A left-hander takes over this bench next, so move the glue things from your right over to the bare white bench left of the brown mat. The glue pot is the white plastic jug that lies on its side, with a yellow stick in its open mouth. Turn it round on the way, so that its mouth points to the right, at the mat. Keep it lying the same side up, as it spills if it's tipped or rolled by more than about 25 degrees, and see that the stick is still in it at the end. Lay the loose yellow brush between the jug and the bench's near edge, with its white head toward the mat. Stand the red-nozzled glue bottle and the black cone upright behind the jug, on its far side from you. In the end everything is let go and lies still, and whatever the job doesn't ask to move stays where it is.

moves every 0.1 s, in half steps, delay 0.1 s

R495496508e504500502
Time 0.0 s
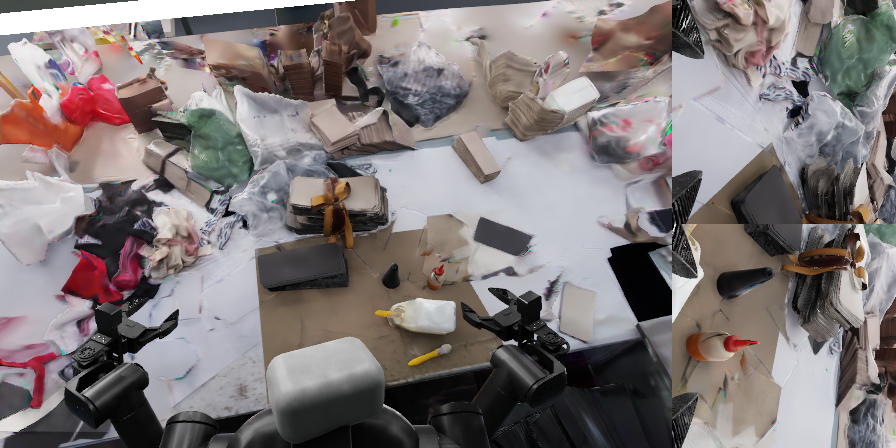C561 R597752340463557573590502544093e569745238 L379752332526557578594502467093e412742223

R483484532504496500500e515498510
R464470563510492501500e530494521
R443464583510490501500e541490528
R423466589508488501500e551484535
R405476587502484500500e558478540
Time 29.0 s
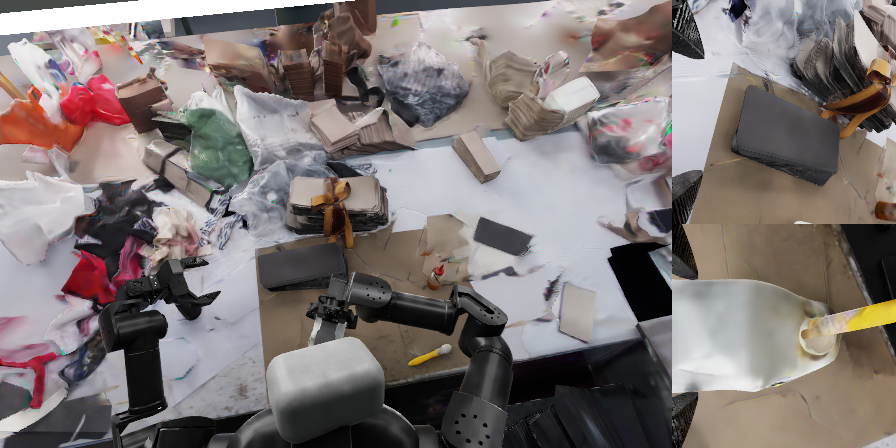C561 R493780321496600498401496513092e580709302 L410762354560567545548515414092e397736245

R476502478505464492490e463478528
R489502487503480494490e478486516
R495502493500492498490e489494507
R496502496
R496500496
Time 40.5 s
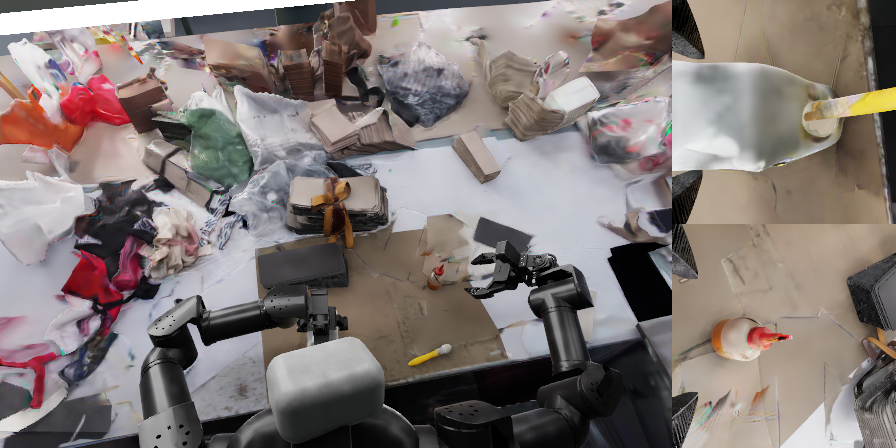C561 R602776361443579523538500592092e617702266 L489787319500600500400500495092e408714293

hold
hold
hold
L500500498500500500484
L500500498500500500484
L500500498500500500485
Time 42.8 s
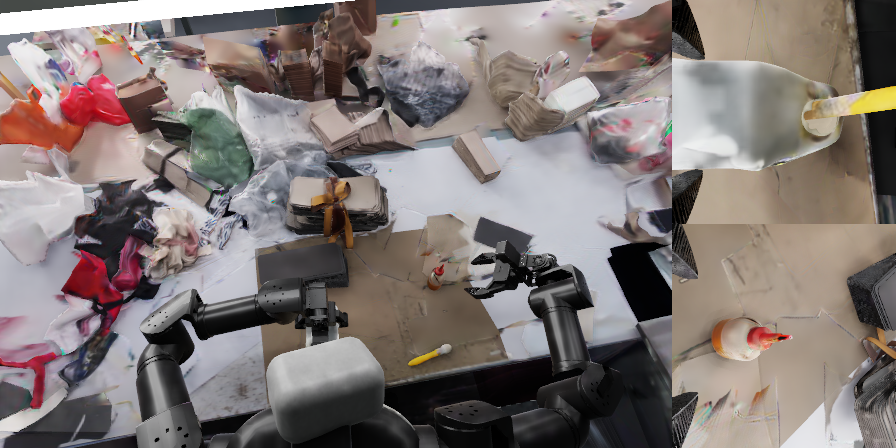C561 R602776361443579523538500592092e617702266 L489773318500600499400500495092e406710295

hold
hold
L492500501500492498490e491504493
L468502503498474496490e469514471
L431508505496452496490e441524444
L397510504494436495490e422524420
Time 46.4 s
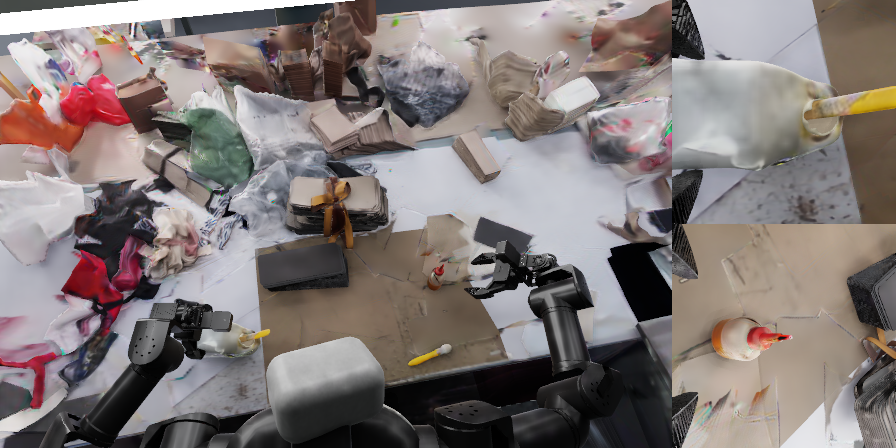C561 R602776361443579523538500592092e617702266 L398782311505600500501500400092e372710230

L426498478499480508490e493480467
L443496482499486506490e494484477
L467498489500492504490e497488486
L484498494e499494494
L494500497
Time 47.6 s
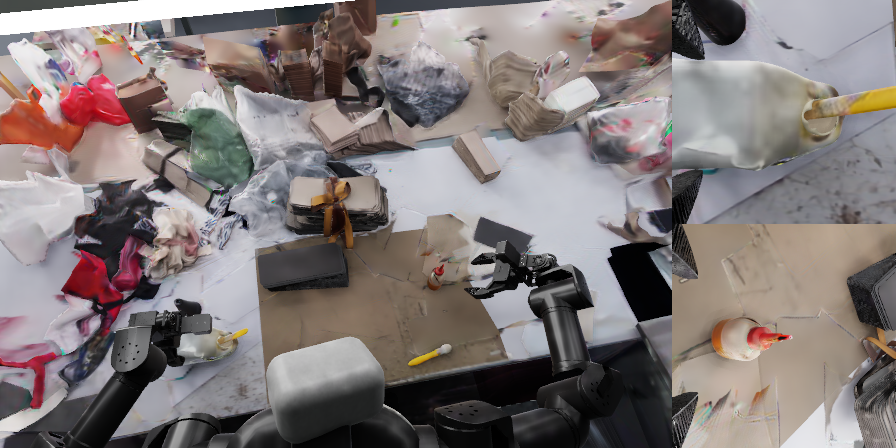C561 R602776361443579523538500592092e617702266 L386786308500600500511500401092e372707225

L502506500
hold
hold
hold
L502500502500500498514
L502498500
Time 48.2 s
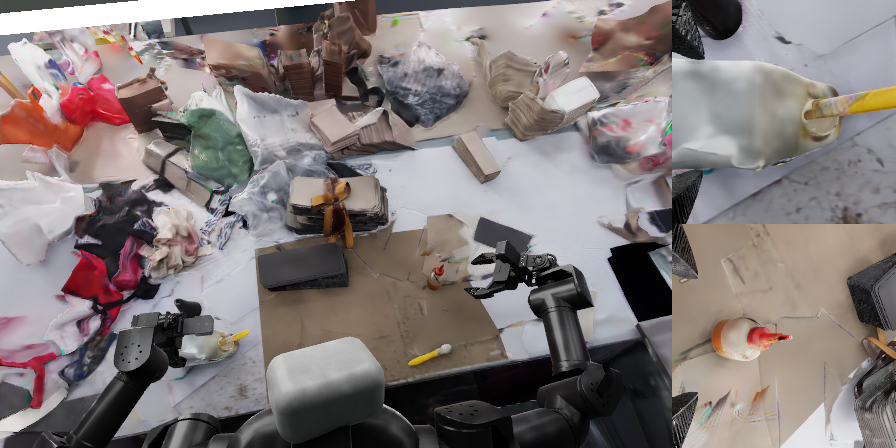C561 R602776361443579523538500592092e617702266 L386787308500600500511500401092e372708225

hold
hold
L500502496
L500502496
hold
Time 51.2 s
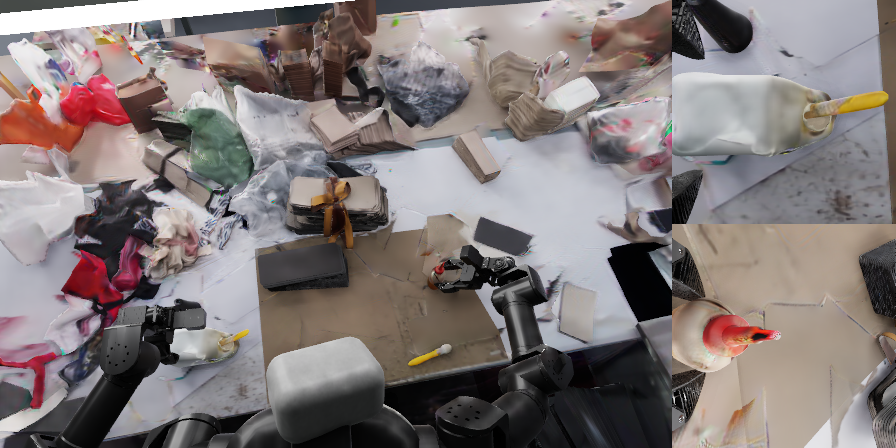C561 R586798370443579524539500592058e604714277 L386772308500600500511500401092e371706224

R500500500500498500479
R500500500500500500479
hold
hold
hold
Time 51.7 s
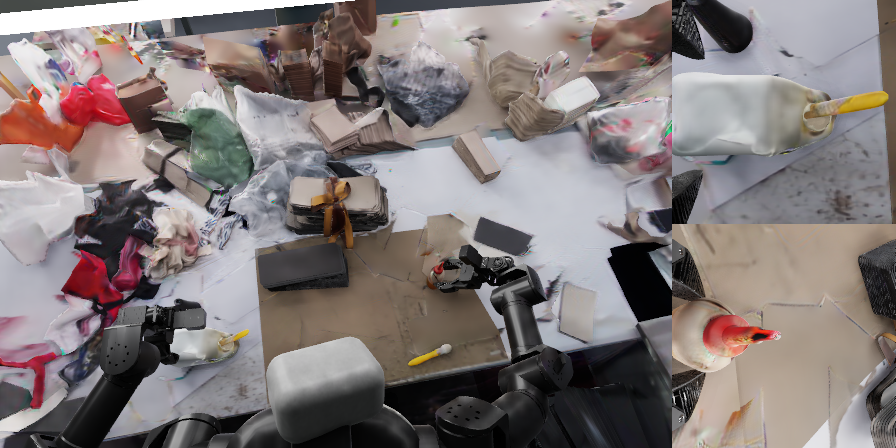C561 R585798370443579524538500592058e604714277 L386772308500600500511500401092e371706224

hold
R504488502e506496499
R507456507e519484488
R507418509e536470478
R501398506e543460470
R494406497e539462470
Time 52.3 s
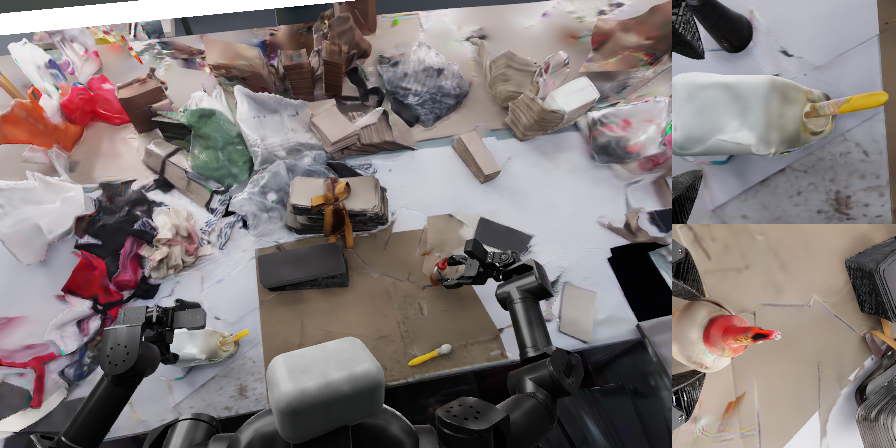C561 R587785370443579524539501592058e608710274 L386772308500600500511500401092e371706224

R491438493e526474481
R492474495e511488491
R496494500
hold
hold
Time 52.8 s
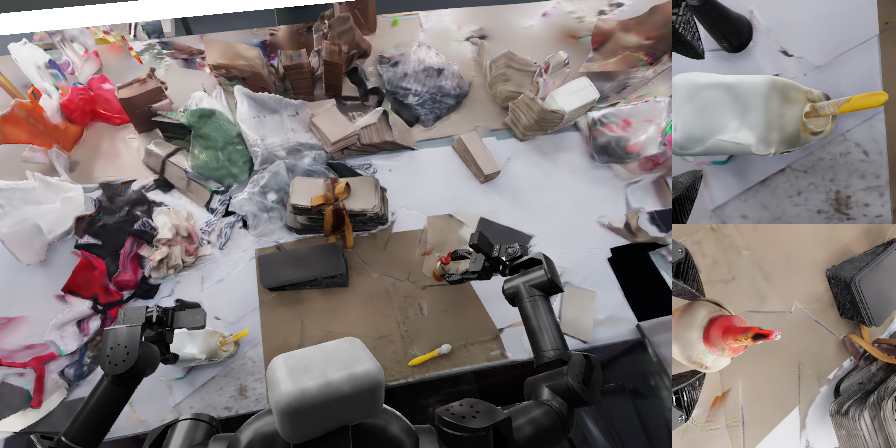C561 R586778369443579524538500592058e611708272 L386772308500600500511500401092e371706224

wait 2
R470510497498494500490e493508507
R388540479494476503490e472530521
R278570452487454507490e442556540
R189576419487434509490e410572557
R295538443493456505490e440544536
R281518424498450504490e426540541
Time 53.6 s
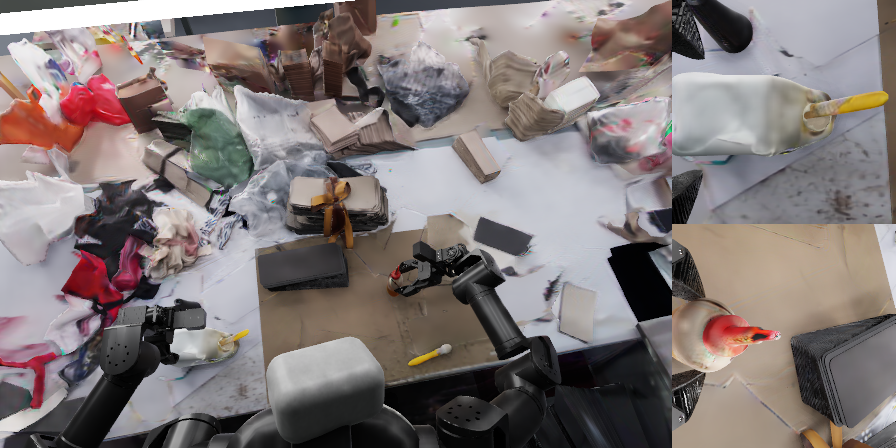C561 R537790357436576495503509600058e598717280 L386772308500600500511500401092e371706224

R224510386502430500490e392544556
R267496400501442508490e413536542
R315482401506448505490e418520536
R309476384512442499490e403516541
R285456356514434505490e392516537
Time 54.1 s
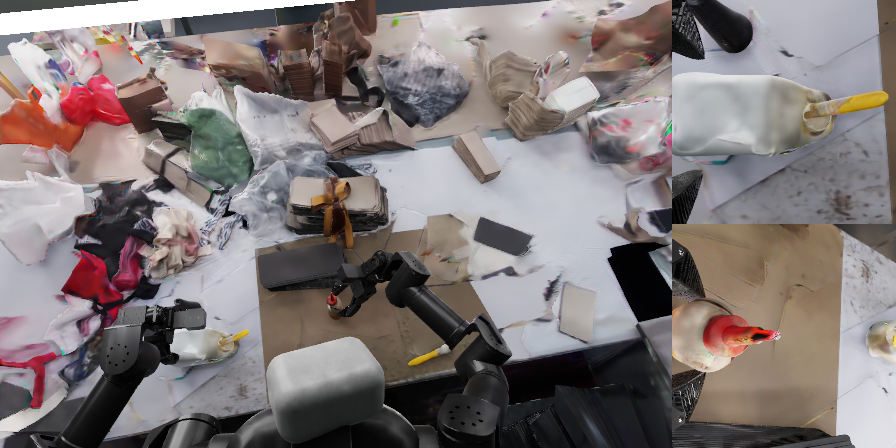C561 R482790330445577468454504588058e580724289 L386772308500600500511500401092e371706224

R384472410512460501490e436506520
R461490468506486501490e475500508
R492498495
hold
hold
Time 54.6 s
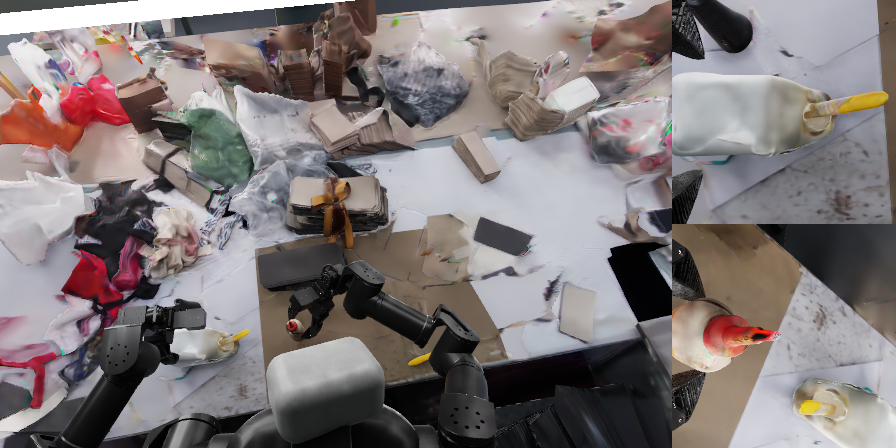C561 R467786319451579463439500579058e568726292 L386772308500600500511500401092e371706224

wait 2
R500524502e492504497
R500568502e483512492
R501580494e479516490
R503548490e489510493
R500512496
hold
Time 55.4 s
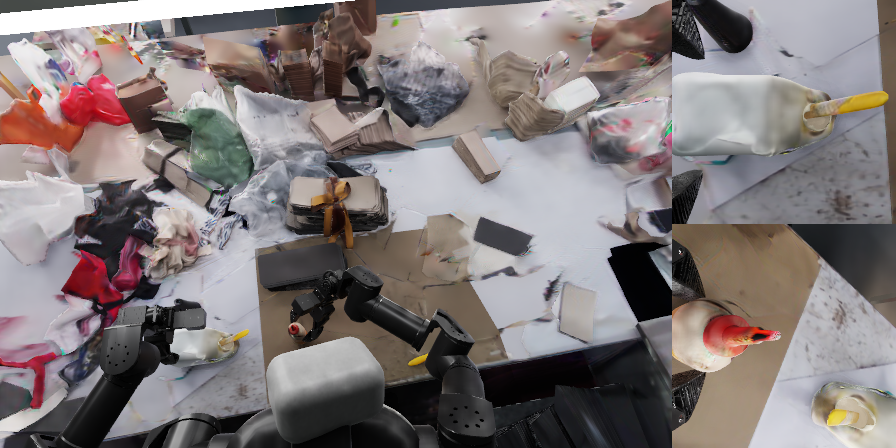C561 R468797319451579463439500579058e566728291 L386772308500600500511500401092e371706224

hold
hold
R498498498500500500535
R498498498500500500535
R498498498500500500530
R498500500498500500513
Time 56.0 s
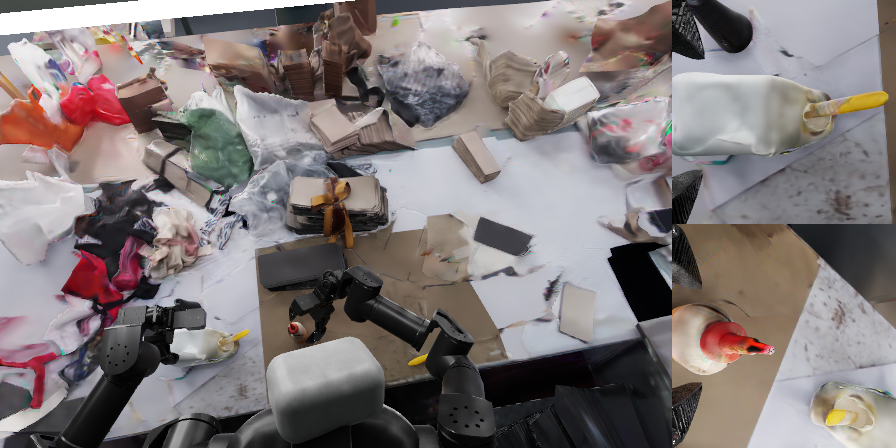C561 R468797319451579463439500579089e566728291 L386772308500600500511500401092e371706224

hold
hold
hold
hold
R545494513496502500500e528492499
R641476536486504501500e587474495
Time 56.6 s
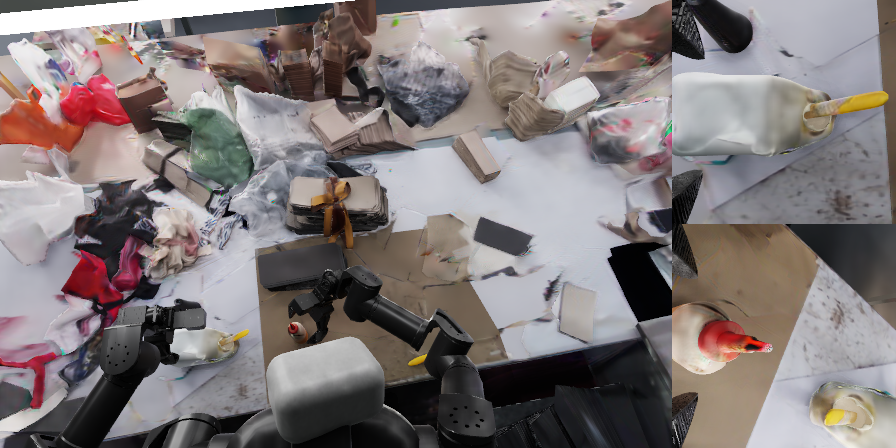C561 R469796319451578461439501579092e569726291 L386772308500600500511500401092e371706224

R719454560484508500500e630454487
R689452559490512501500e610456485
R586474529498506502500e549478491
R516496504
hold
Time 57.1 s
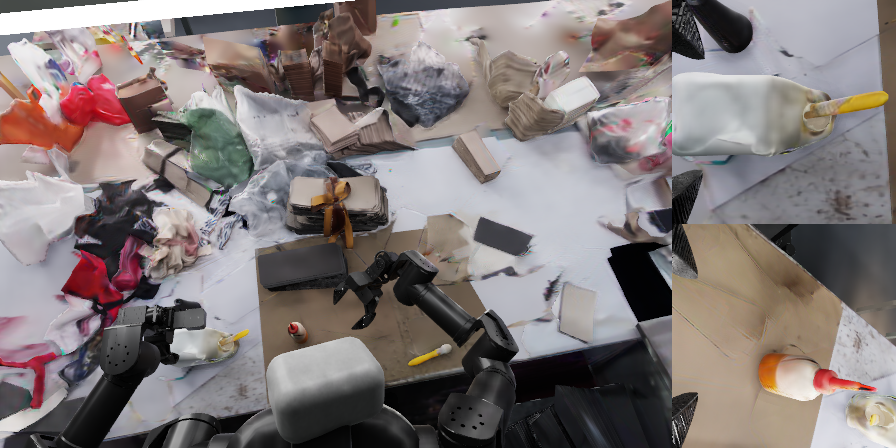C561 R502788328448574457442506581092e587720289 L386772308500600500511500401092e371706224

hold
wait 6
R510504497498502500500e506500497
R541516492496504502500e521498486
R586532488494508503500e543494470
R628546483492512503500e561488458
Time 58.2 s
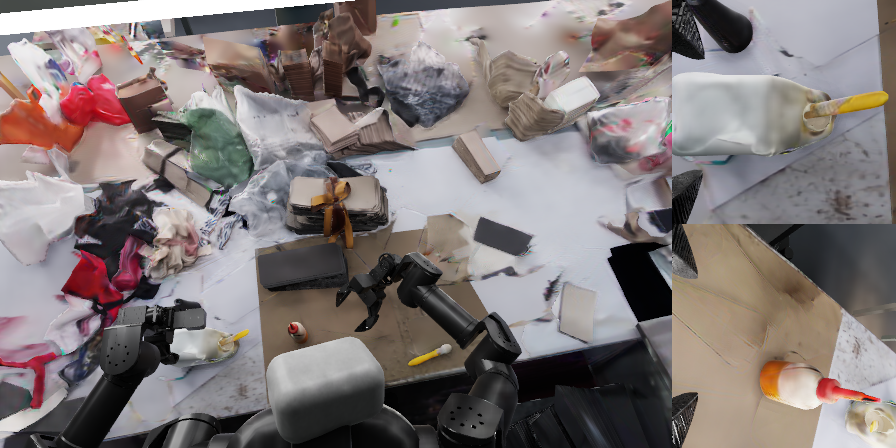C561 R510791326445571456443507582092e591719285 L386772308500600500511500401092e371706224

R657546474494516503500e572482447
R680540466496520502500e579474438
R693526459498520502500e577464433
R697510457502522500500e573456437
R691496457506522499500e566448440
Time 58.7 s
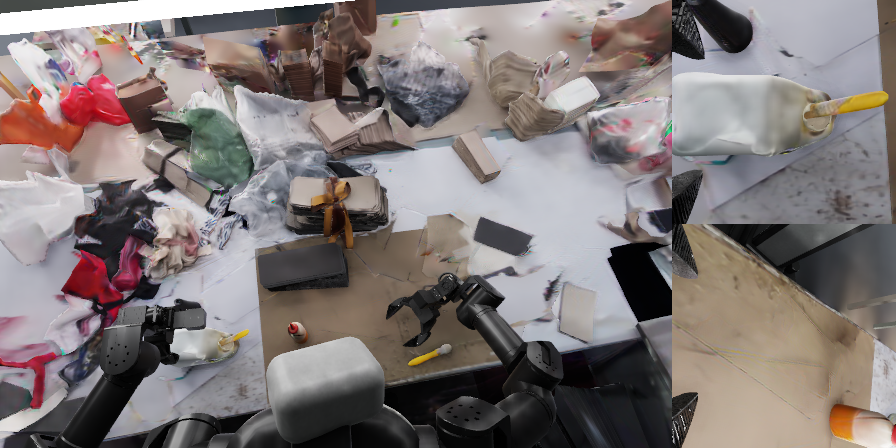C561 R553798316436568463455506589092e608712272 L386772308500600500511500401092e371706224

R677482459508518497500e555448449
R650474465509514495500e542452460
R613474475509510495500e529460469
R568482485507506495500e518476482
R527494495e507490493
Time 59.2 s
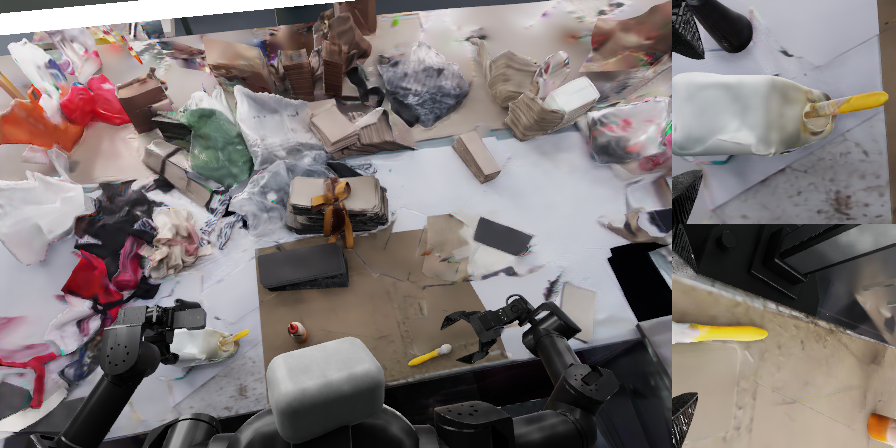C561 R587793309435572475465500594092e618703262 L386772308500600500511500401092e371706224

R506498499
hold
hold
hold
L527508507503500492500e504508502
L602528520509496469500e516530506
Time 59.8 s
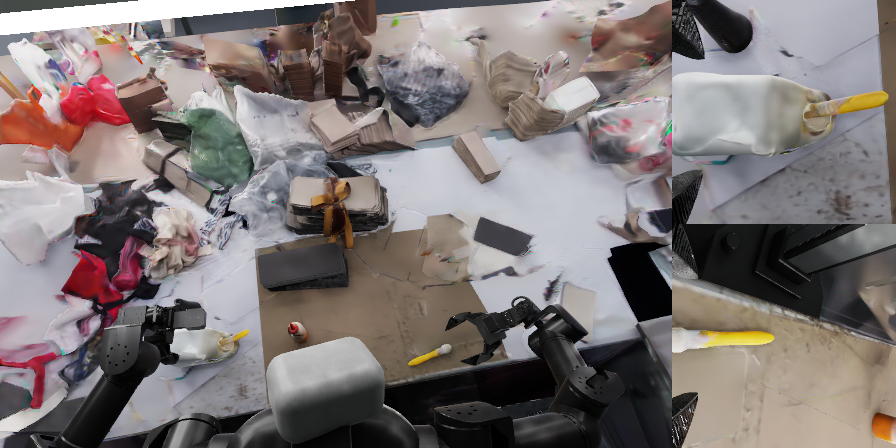C561 R587792308435572476465500594092e619701261 L388772309502600501511501401092e372708225

L691540535514492441500e531556511
L752532537515490427500e542572518
L764506532511490429500e548574527
L732486515504494440500e545564533
L652480507502498462500e532542525
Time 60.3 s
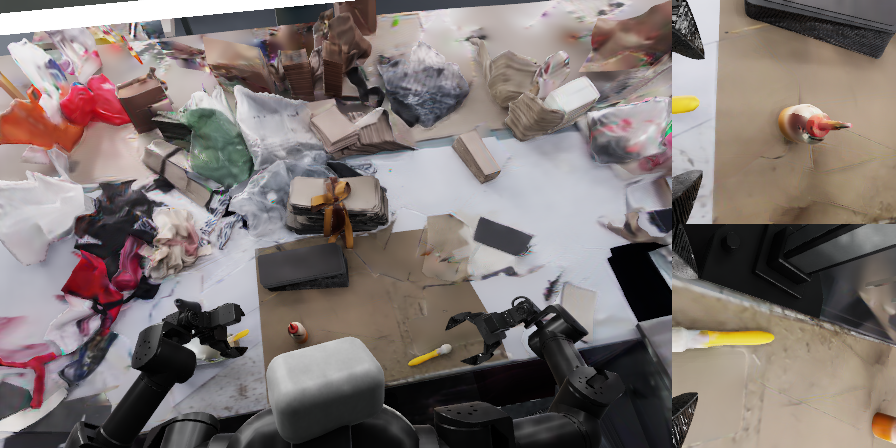C561 R587792308435572476465500594092e619701261 L445777316555582514522501402092e379720228

L564490502499500486500e515518514
L516496502
L504498502
hold
hold
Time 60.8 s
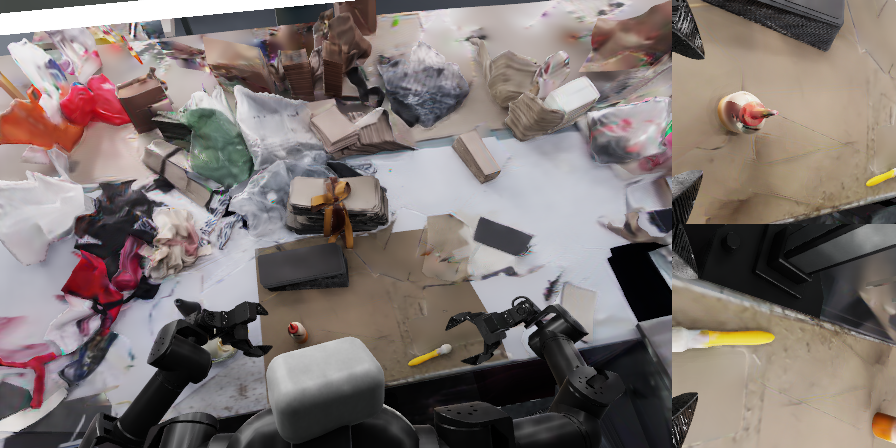C561 R587792308435572476465500594092e619701261 L453776317560579513522500402092e384725232

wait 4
L506514505e506506501
L525546513500498498500e523524506
L553582517e543544514
L577600514e556552524
L584592504498504500500e556546526
L564560498e538530520
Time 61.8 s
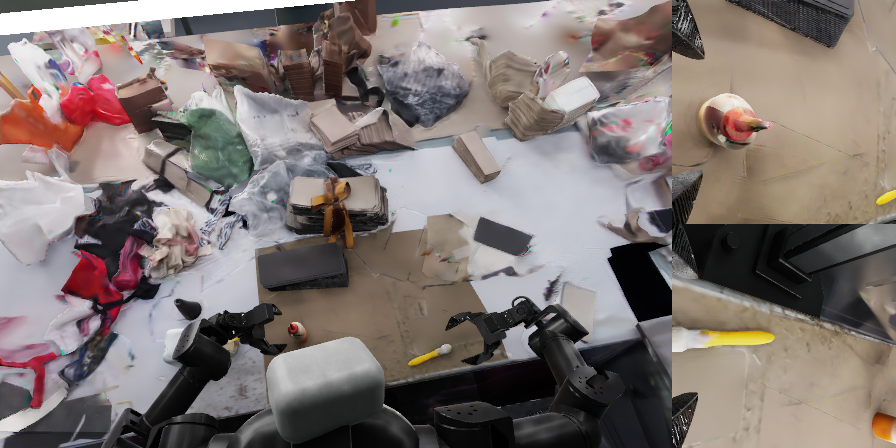C561 R587792308435572476465500594092e619701261 L465795321560579514523500403092e391732234

L530524497e515512508
L506504501
hold
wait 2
L488488503e492494495
L458456500500498498500e473480487
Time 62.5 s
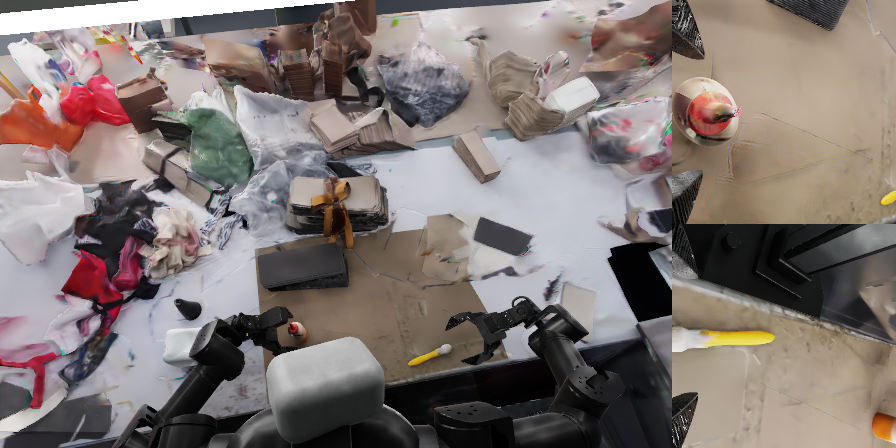C561 R587792308435572476465500594092e619701261 L469797320560579513522500402092e393733235

L428420493e450460475
L417402488e440448474
L431406483504500502500e446448477
L457436486e463462484
L481474492e484484494
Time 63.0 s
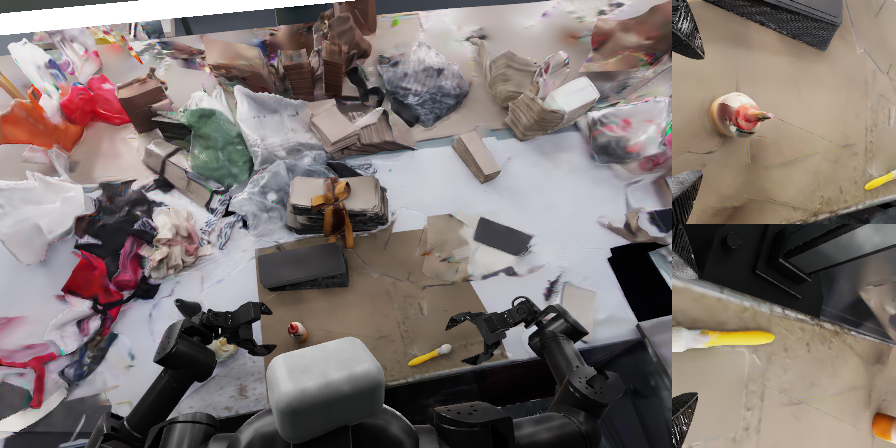C561 R587792308435572476465500594092e619701261 L454776317561578514522501403092e384726231

L494494495
L498500496
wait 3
L506514503e505506507
L525546513498498500500e523524512
L552582519e544546521
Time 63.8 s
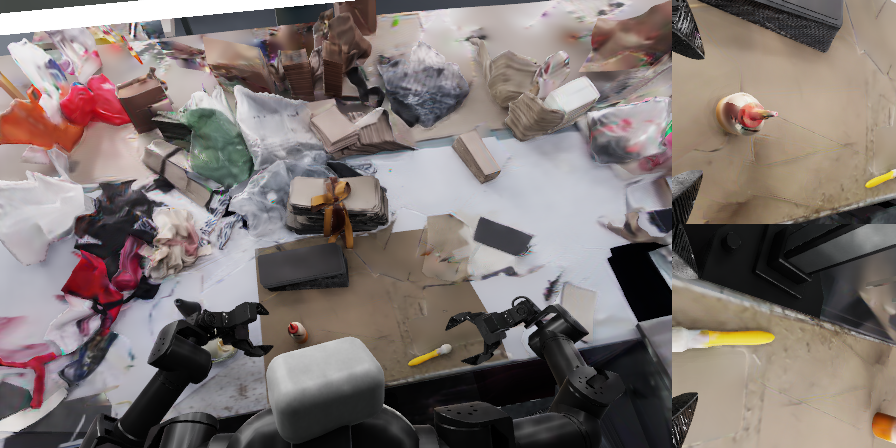C561 R587792308435572476465500594092e619701261 L454780318560579515523501403092e385726232

L579600514e558554526
L586592505498504498500e558548526
L566562499e540532520
L532526499e519514510
L508506503
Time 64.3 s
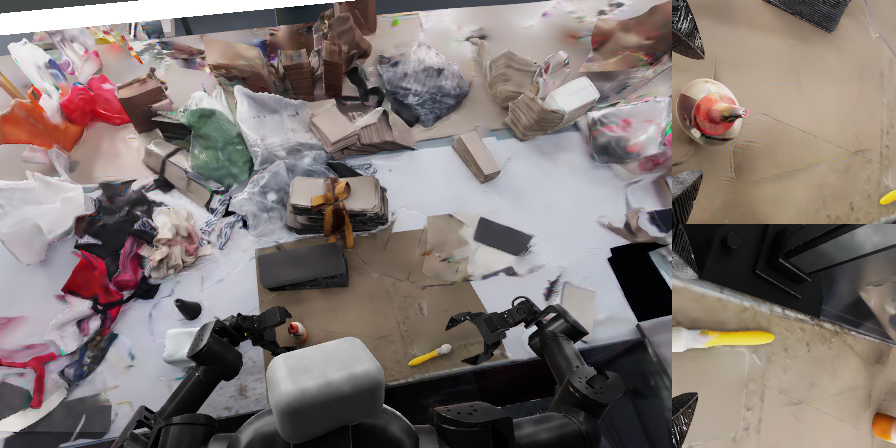C561 R587792308435572476465500594092e619701261 L469798320561578513522499402092e394735236

L502500504
hold
hold
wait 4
L502500500500500502460
L502500500500500502460
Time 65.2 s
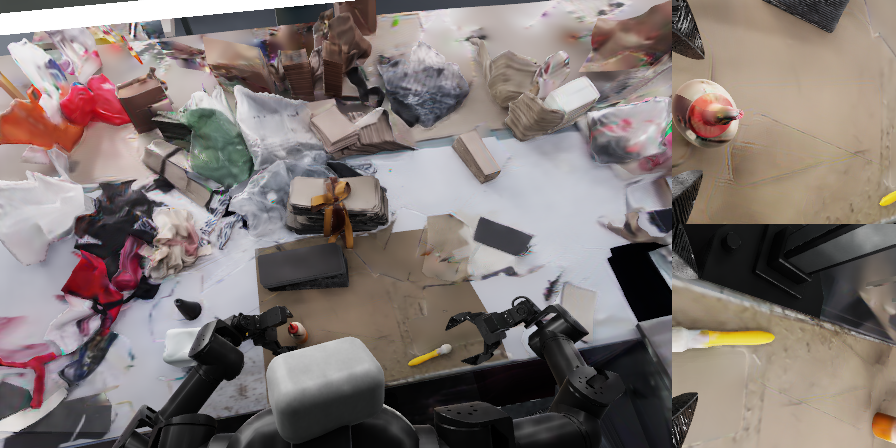C561 R587792308435572476465500594092e619701261 L469798321560579514522500402087e395735236

L502500498500500500460
L500500500500500500467
L500500500500500500479
L500500500500500500480
L500486502500500500480e498498504
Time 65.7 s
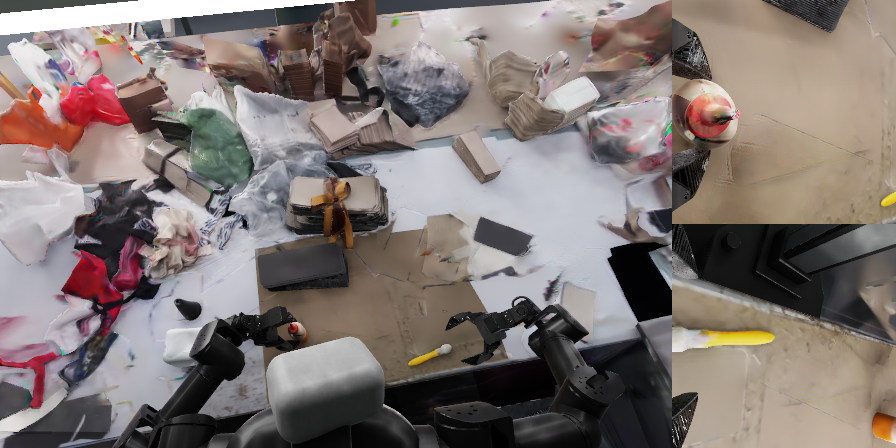C561 R587792308435572476465500594092e619701261 L469798321560579514522500402057e394735237

L499448510e490494515
L498400518e483488530
L496368520e478482540
L499364506e478480542
L502384496e482482536
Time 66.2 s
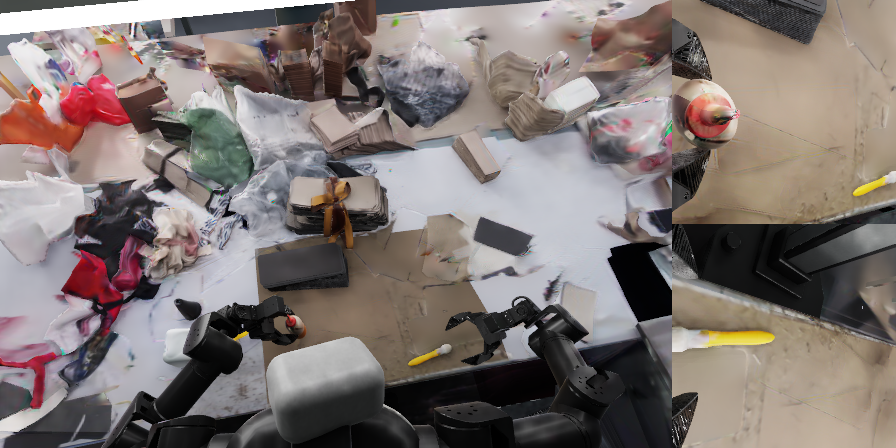C561 R587792308435572476465500594092e619701261 L469775321560579513522499403057e392733242

L503424492e488488523
L500466498e493494509
L498492502
L496498504
L496498504
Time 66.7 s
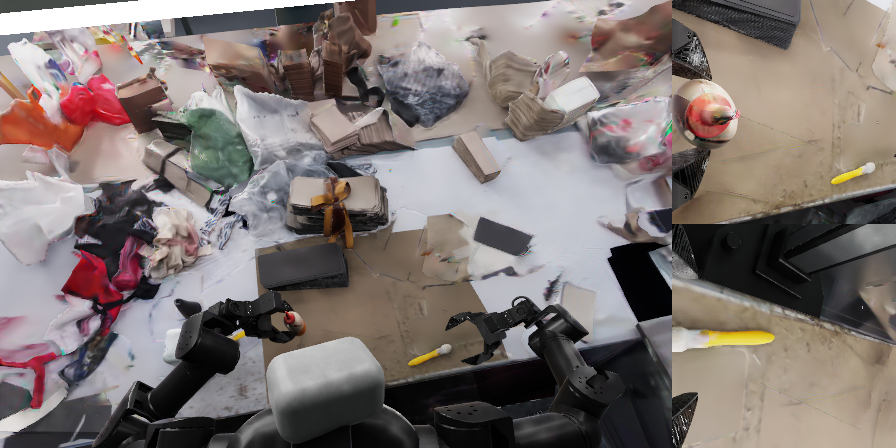C561 R587792308435572476465500594092e619701261 L470766320560579513522500402057e390731246

L498498504
hold
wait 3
L490500519502492500490e504504496
L461502570506472497490e519516492
L415508624511444493490e540532484
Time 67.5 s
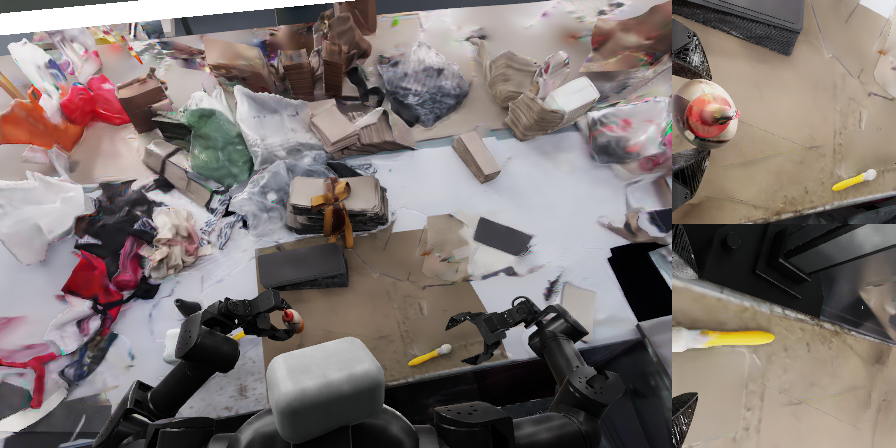C561 R587792308435572476465500594092e619701261 L466765327559578520530502405057e393733245

L357524646511420493490e557542476
L311546626505408494490e567544471
L283574579496406496490e571542469
L288594525488414495490e567536469
L327596483484430494490e557526472
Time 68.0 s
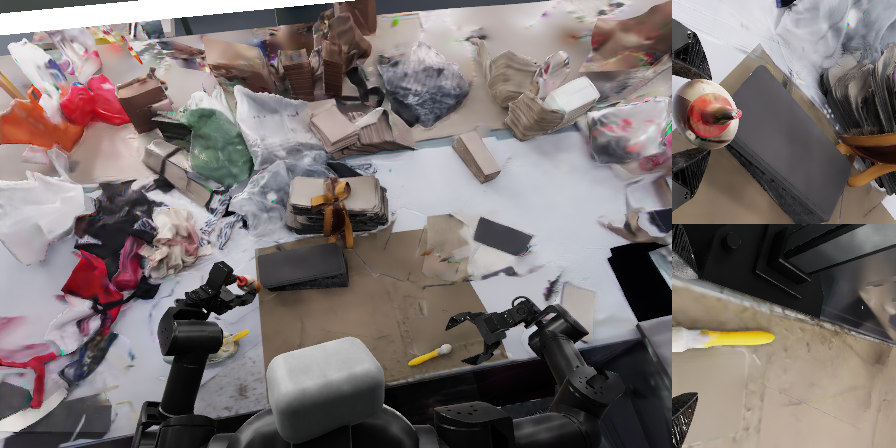C561 R587792308435572476465500594092e619701261 L419779353529576558588504452057e405741240

L392568471488456497490e536516480
L460530482494482497490e515506489
L494508495
hold
hold
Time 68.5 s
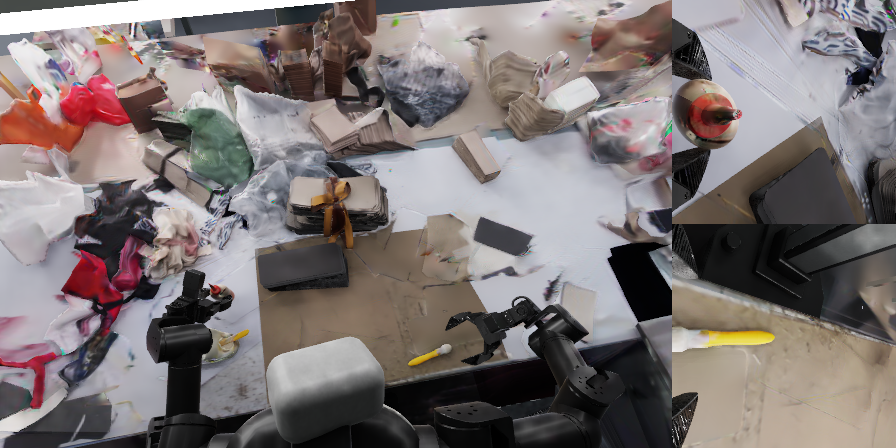C561 R587792308435572476465500594092e619701261 L405787349518579559595500470057e412744237

hold
L500524502e513504493
L500566502e527510487
L502580496e530510483
L505550490e517506488
L500514496
hold
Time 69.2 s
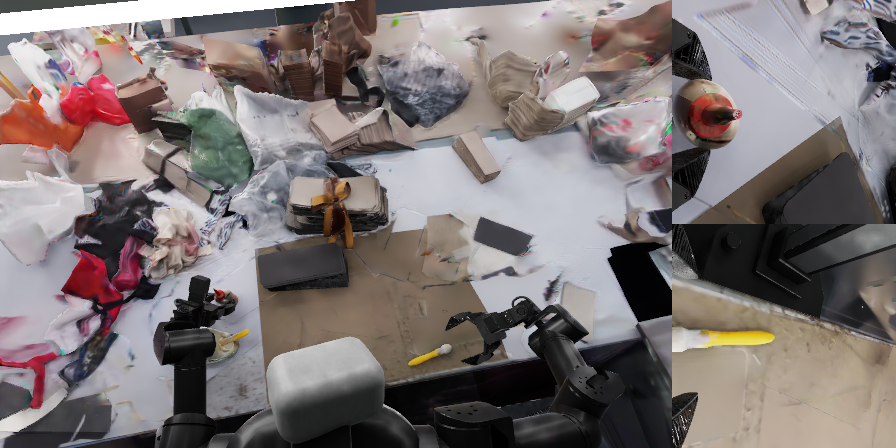C561 R587792308435572476465500594092e619701261 L406799349519579558595500470057e416745235

hold
hold
hold
L500498500502500500536
L500498500502500500536
L502500498500500500531
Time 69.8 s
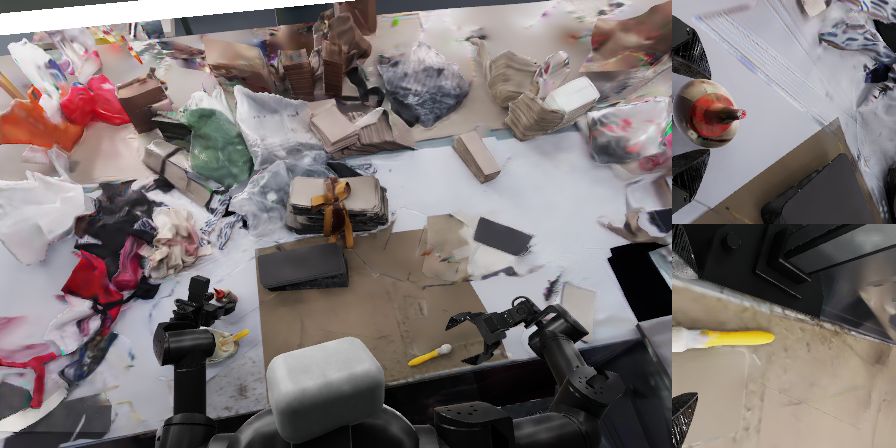C561 R587792308435572476465500594092e619701261 L405799350518579559595500470078e416745235

L502500498500500500514
hold
hold
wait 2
L497486494500502500500e492498495
L492450475500508502500e474490483
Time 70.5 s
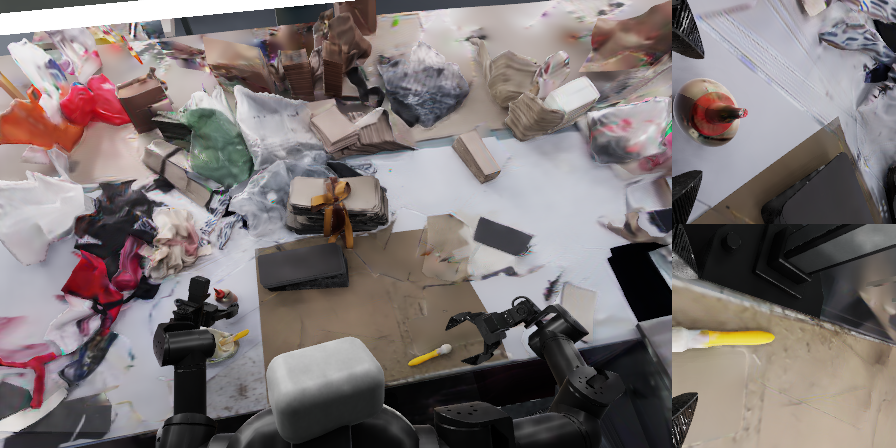C561 R587792308435572476465500594092e619701261 L406798349519578559595499469093e414744233

L491408453500512504500e453482467
L500380438501518506500e440472458
L517376431503522506500e438468456
L526394436504520504500e447468463
L521432456502512504500e464478478
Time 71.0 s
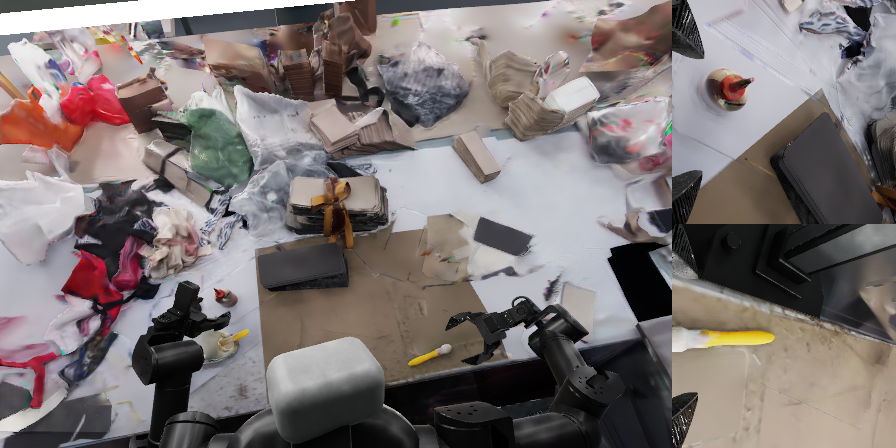C561 R587792308435572476465500594092e619701261 L410772334527579556589501455093e404740226

L506472480e485490492
L500494496
hold
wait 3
R475532493e490520503
R426592478500498500500e473550505
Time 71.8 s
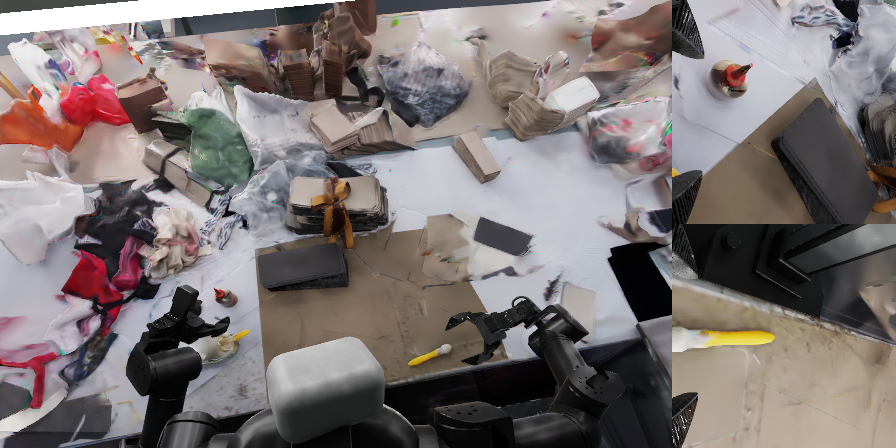C561 R587794309436573477466499594092e618703261 L411768331527579555588503453093e401738224

R405604466498496504500e467558507
R442554474496496504500e480534504
R491514493
hold
hold
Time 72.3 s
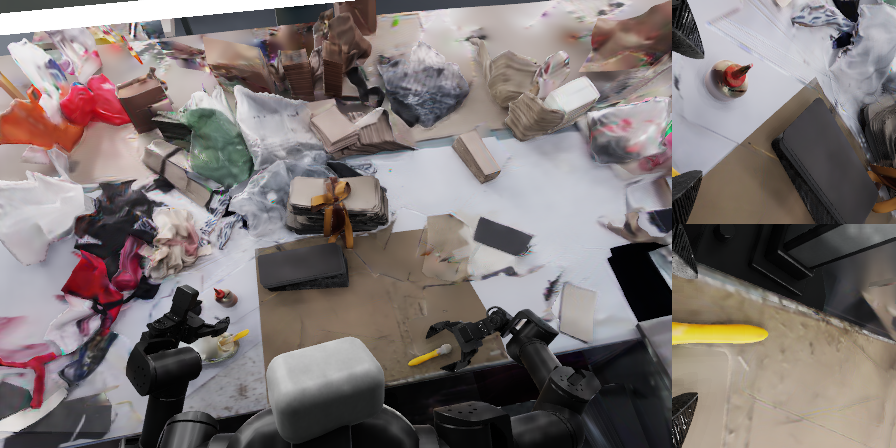C561 R575807305435572475464500593092e614709262 L411768331527579555588503453093e401738224

R498502496
R498502496
hold
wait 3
R498500500500500500460
R498500500500500500460
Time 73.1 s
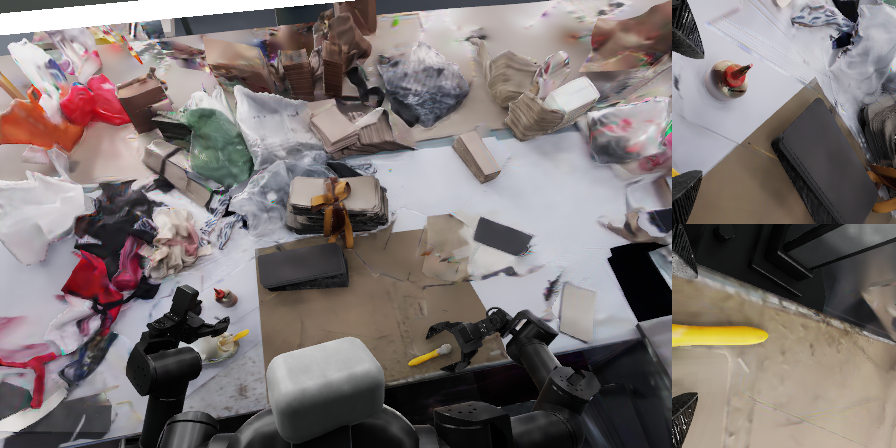C561 R575808304435572474464500593087e614710262 L411768331527579555588503453093e401738224

R498500500500500500460
R500500500500500500460
R500500502500500500460
R500500502500500500462
R500500500500500500476
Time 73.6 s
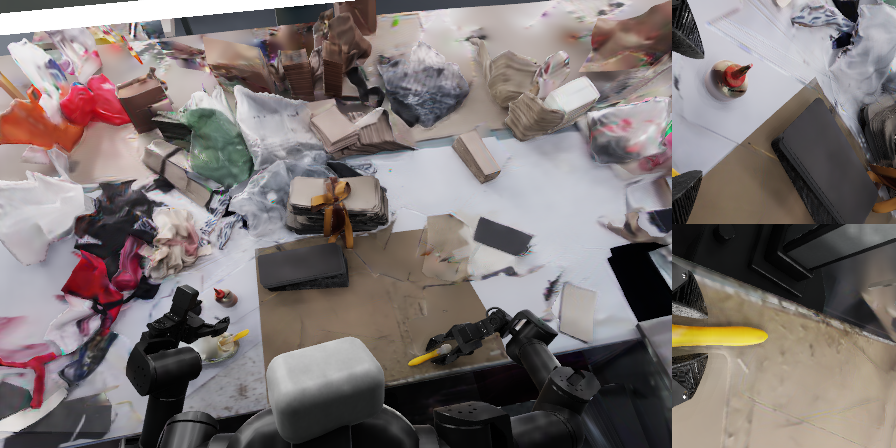C561 R575808304435572474464500593020e614710262 L411768331527579555588503453093e401738224

R500500500502500500487
R500500502502500500487
R502500500500500500487
hold
hold
